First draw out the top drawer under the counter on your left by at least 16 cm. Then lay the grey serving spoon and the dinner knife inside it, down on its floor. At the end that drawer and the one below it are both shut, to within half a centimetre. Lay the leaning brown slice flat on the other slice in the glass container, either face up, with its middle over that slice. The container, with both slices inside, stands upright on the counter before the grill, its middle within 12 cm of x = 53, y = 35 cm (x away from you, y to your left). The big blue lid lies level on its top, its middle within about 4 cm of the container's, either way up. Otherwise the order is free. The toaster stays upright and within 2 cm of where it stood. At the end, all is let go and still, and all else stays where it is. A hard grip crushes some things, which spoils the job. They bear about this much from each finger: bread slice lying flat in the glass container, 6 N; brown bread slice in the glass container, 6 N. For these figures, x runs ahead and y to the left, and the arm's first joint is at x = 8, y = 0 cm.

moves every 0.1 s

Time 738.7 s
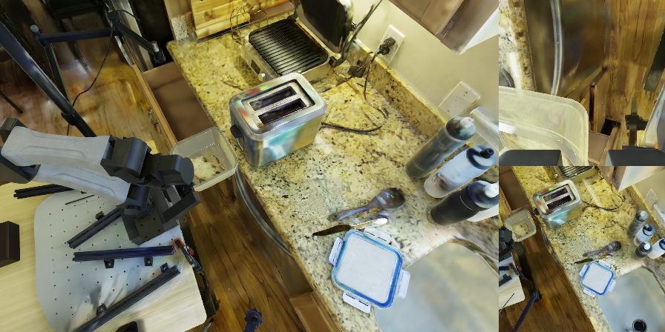C562 R453677340529592525422538451006

R455508553502478513495
R458509547499481513495
R462510546495483512495
R467510548493483510495
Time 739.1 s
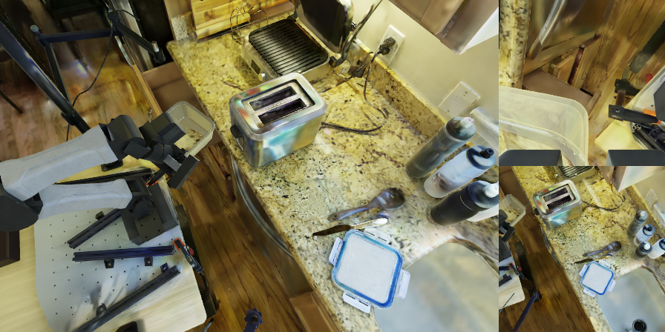C562 R439677355514593534440536429006

R479508555493487507495
R490506560493489504495
R505504567495495500495
R513505571497497498495
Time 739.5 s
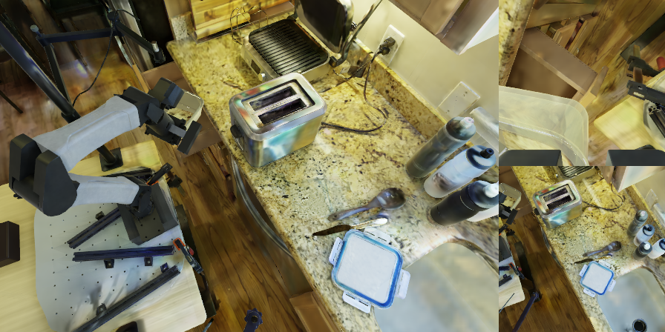C562 R431679376500595532456529415006

R522510570497502498495
R527513568497504498495
R532515567498507497495
R534515567499507497495
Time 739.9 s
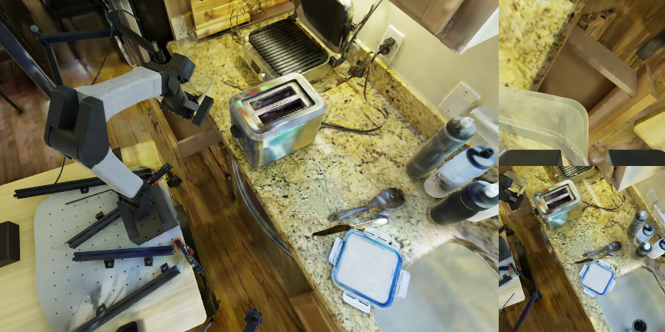C562 R438681400500595533457529415006

R534514567499507497495
R534515568499507497495
R534515570500507496495
R533516570500507496495
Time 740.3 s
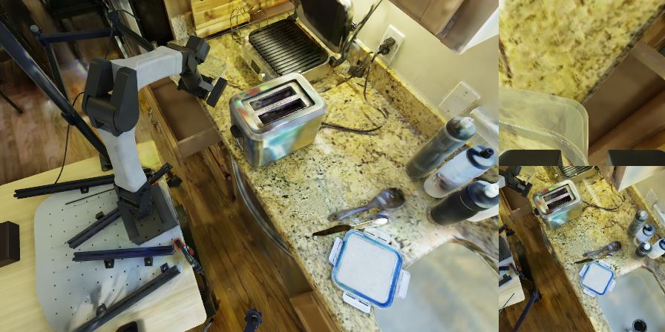C562 R449685426503594535453532418006

R533515570500507496495
R533516569500507497495
R523526544496507498495
R514537521493506499495
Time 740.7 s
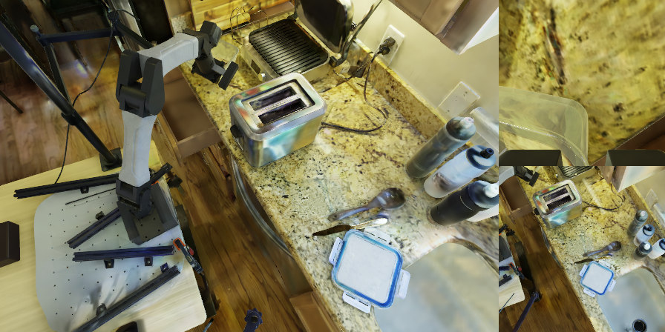C562 R457689447505593537450535420006

R506538504492505499495
R505535502494503498495
R505523502496503497495
R505514502498503497495
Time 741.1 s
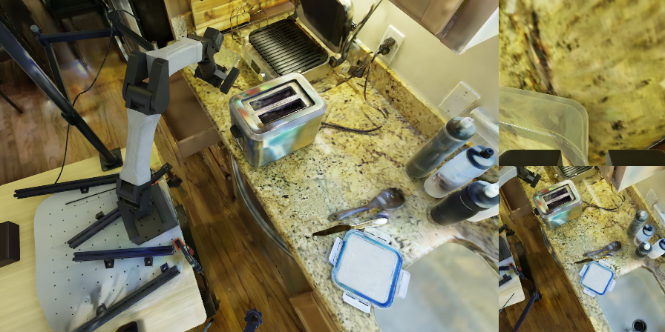C562 R458696448504594534449531420006

R504512500497503497495
R503512499497502498495
R503512498497502498495
R503512498497502498495
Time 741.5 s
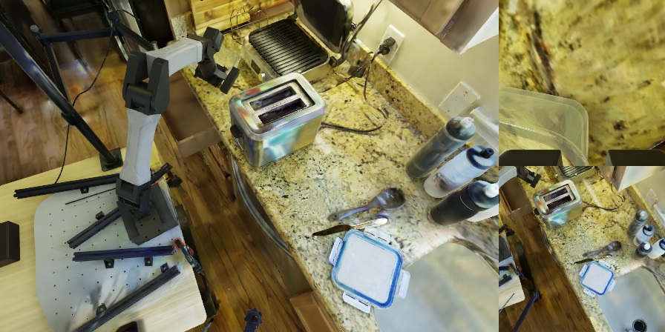C562 R458696448505594534449532420006

R503512498497502498495
R502512497497502499495
R501510497497501499495
R500506498
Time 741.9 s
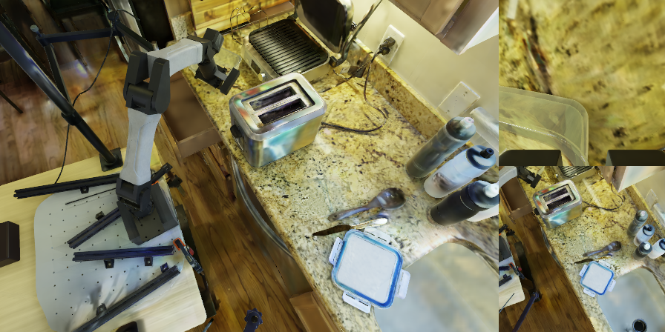C562 R459698448507594533448531421006

R500504498
R500504498
R500504498
R500504498
R500504498
R500503498
R500503498
R499503499
R499503499
R499503499
R500503499
R500503499
R500503499
R500502499
R500503499
R500502499
R500502499
R500502499499500500540
R500502499499500500540
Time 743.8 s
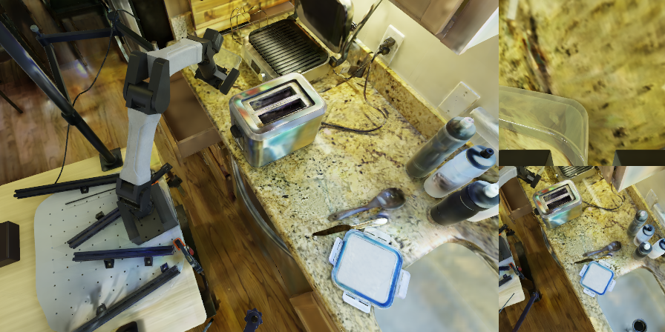C562 R459698448508594532448531420023

R500502499500500500538
R500501499500500501516
hold
hold
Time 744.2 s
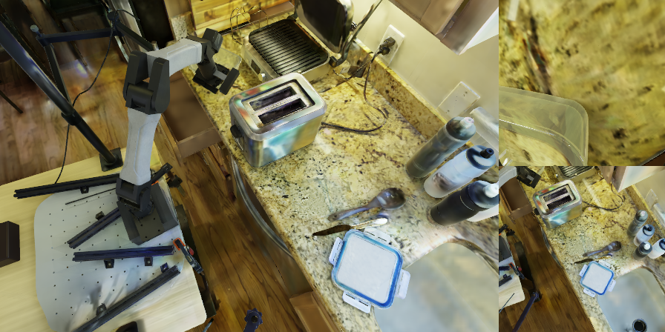C562 R459698448508594532448531420050

hold
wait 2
R501490504501500501500
R503479510503500500500
R506460516504500500500
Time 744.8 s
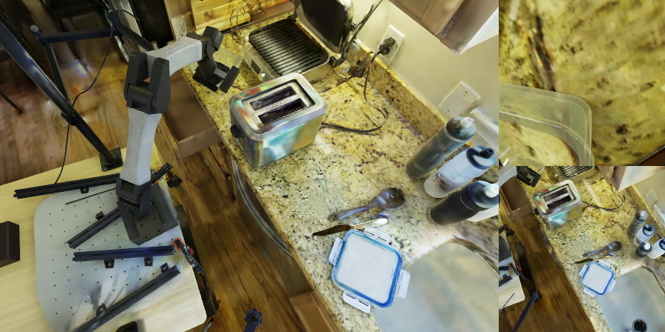C562 R459695450508595532448531420050

R507447519505500500500
R505443504501494497500
R503446487496489494500
R500452460489479488500
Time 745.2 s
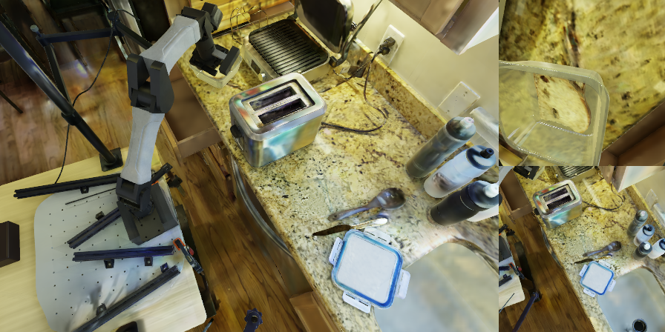C562 R459680450506595530452529417050

R500460440484472483500
R503464421480467480500
R507451412483465477500
R514449402487469479500
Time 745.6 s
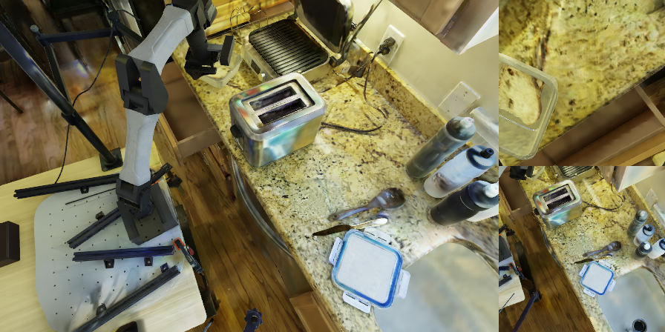C562 R456670425513599511486512402050

R519458395487475482500
R528477396490484486500
R534492402493490488500
R536499407495494490500
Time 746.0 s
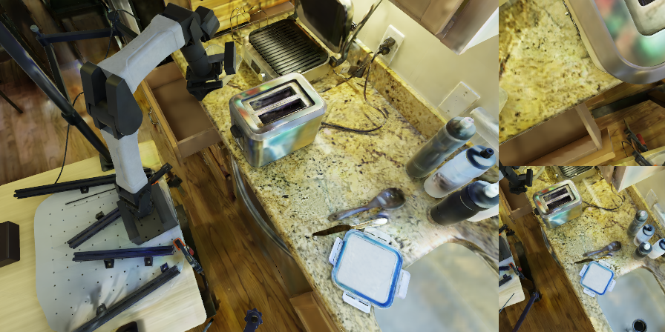C562 R465663394524597506501506400050

R535500411497496491500
R533499414499496492500
R531499414499496492500
R528500415499496493500
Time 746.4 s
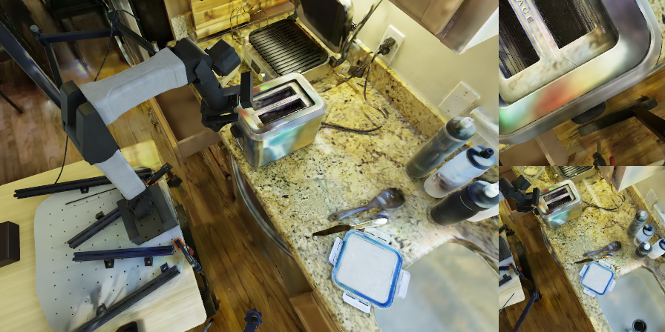C562 R479664366532595504498505400050

R526502417499495494500
R525504420499494494495
R526506422500492494495
R530510429500490494500
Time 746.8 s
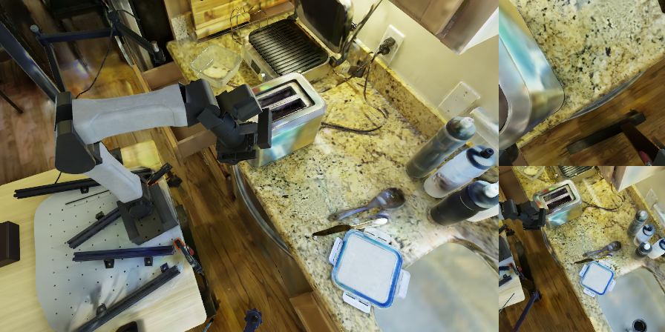C562 R492666339539592504495506400044

R534514436500489494500
R544520450500487493500
R551529460500486493500
R561531472501484490500
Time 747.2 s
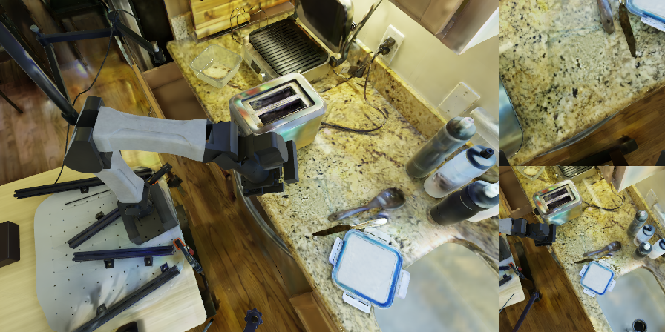C562 R511673321549587507503507400045

R568527478501484487500
R575521483501485484500
R580517484501486481500
R582516483501487480500
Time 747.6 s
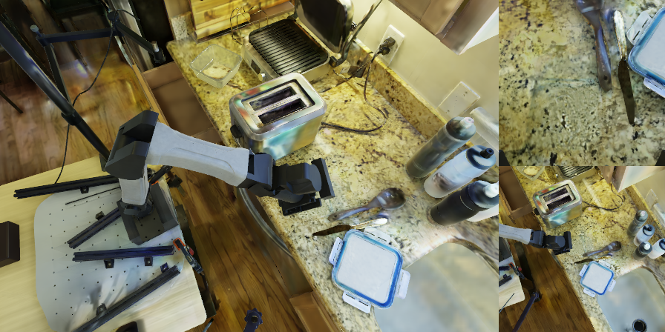C562 R538684314563576515517506402045

R582516482501487481500
R572509484500489481500
R563500487499491481500
R537492493500494487500
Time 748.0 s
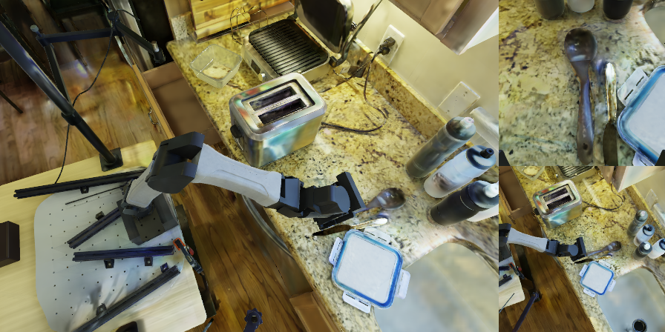C562 R562691310575563522527502404045

R518489497500496492500
R506490498500498496500
R504491496500499497500
R504492496
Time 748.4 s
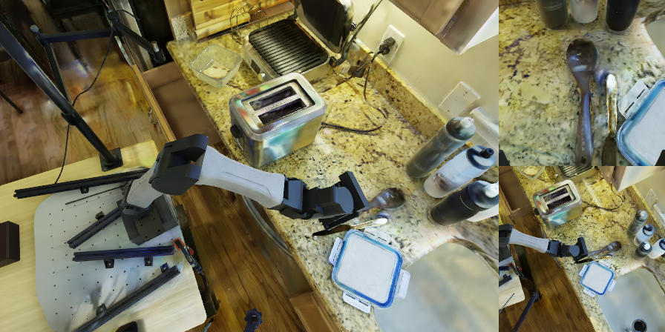C562 R564690310576560524529501404045

R504492496
R503493496
R502496497
R501497498
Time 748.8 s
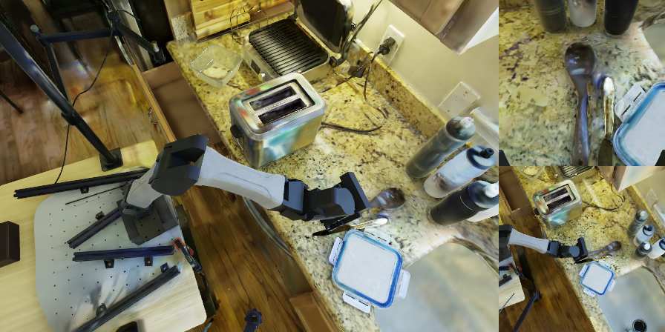C562 R564689309577559524529501404045

R501497500
R500498500
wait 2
R507503503
R514508506
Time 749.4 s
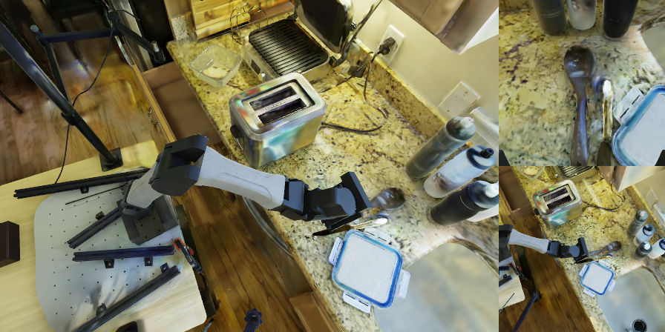C562 R566687309578558524529500404045

R525516510
R530526514
R524528516
R520527517501501503500
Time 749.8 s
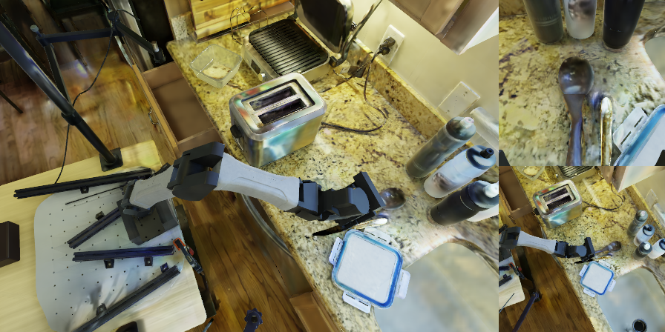C562 R575691310579556524530499405045

R518523514501502503500
R518519511501503502500
R513518509501503503500
R508520509501503504500
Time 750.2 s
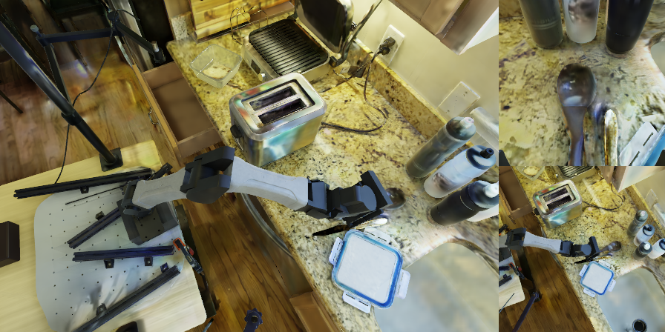C562 R583695313580555524530498405045

R506520509501503505500
R504520509501502505500
R503519509501502505500
R502519509501502505500
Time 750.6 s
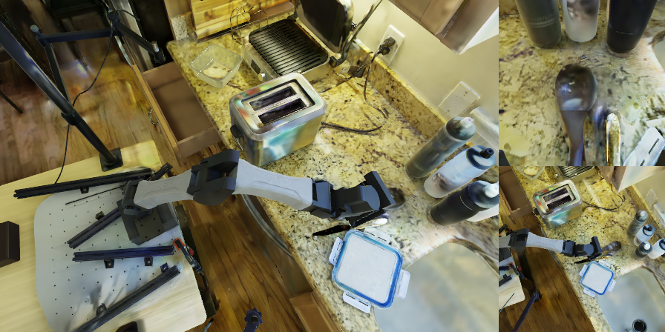C562 R585698314579556524530498405045

R503518509501502505500
R502519509501502505500
R501517508501502504500
R498516507501502504500
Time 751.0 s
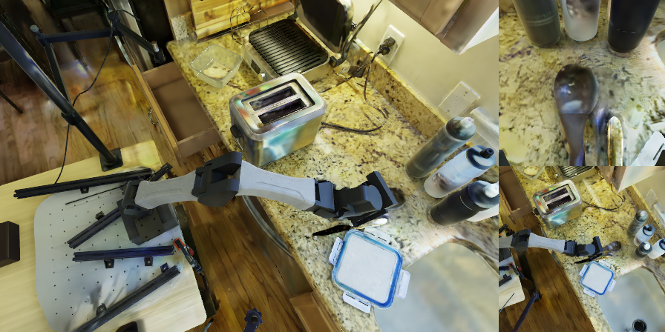C562 R587699314579556524530499405045

R497514507501502504500
R497513507501502504500
R497513506501502504500
R497512507501502504500
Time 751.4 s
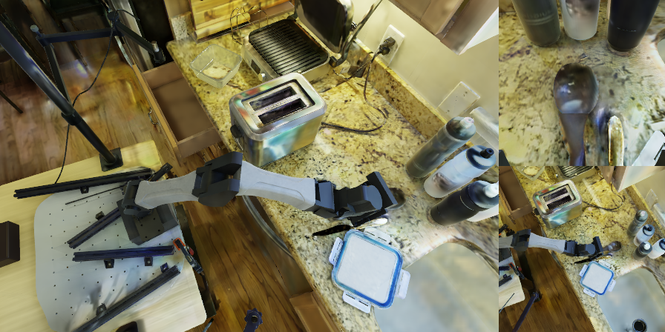C562 R587700315579557524530499404045

R497511506501502504500
R498508504
R499503501
hold
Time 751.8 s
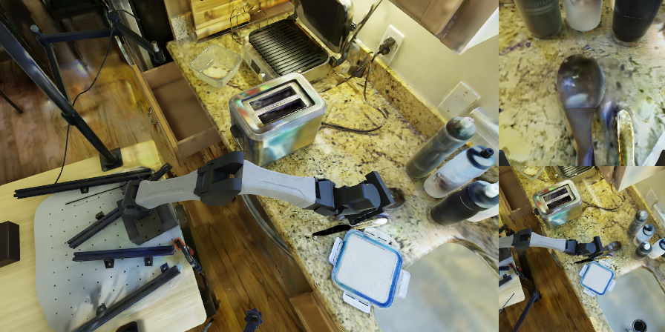C562 R586703316577559523528501404045

R500498498
R500498498
R500498499
R500498499
R500498499
R500498499
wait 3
R500498500500499499460
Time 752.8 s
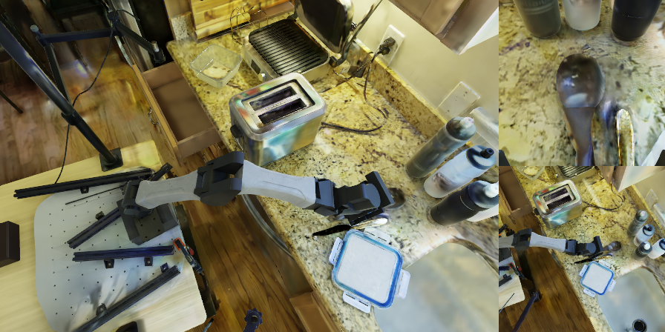C562 R586703316577559523528501404037

R500498500500499499460
R500499501500499500471
R500499501500499500481
R500498501500499499481
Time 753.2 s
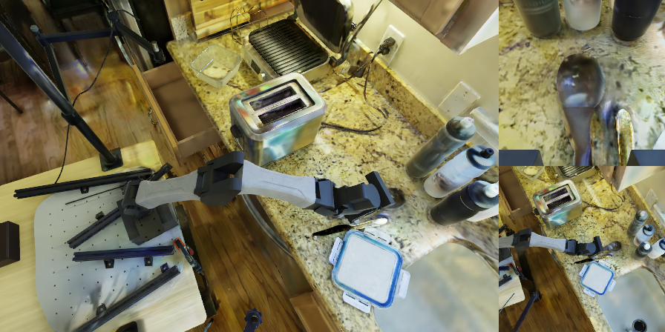C562 R586703316577559523528501404020

R500499501500499500481
R496488499500499499490
R492476497
R486467496
R482458494
R488460493
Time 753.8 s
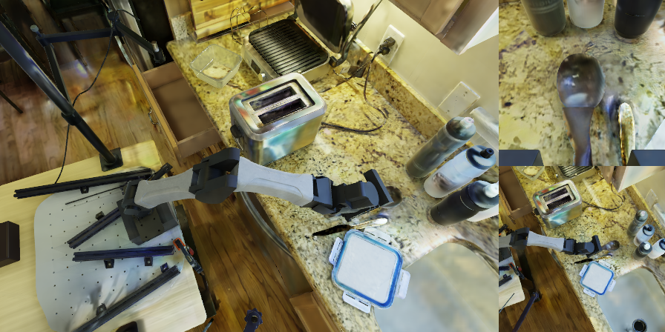C562 R582699317576561524529502404020

R494468493499500497490
R496480494
R495490496
R497489496
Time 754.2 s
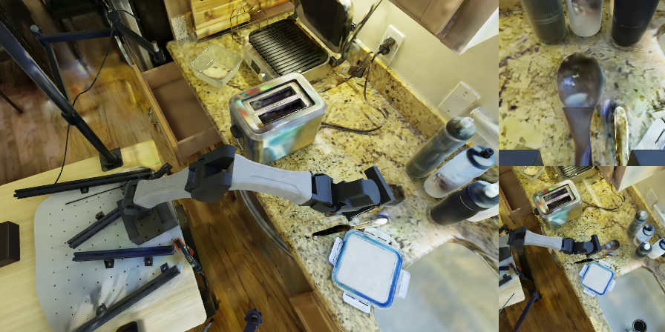C562 R582695316576560524529502404020

R498489496
R498489496
R498489496
R499492498
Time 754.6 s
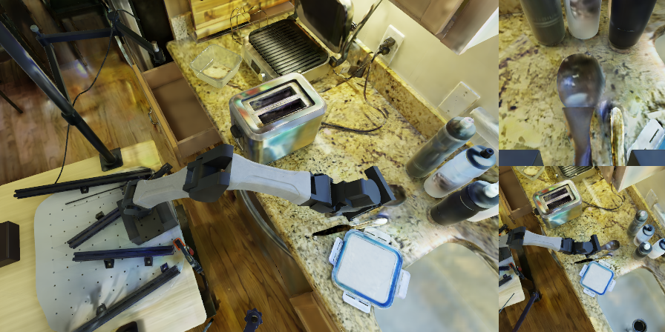C562 R581693315577559523529501404020

R499496500
hold
R499504502
R500503501
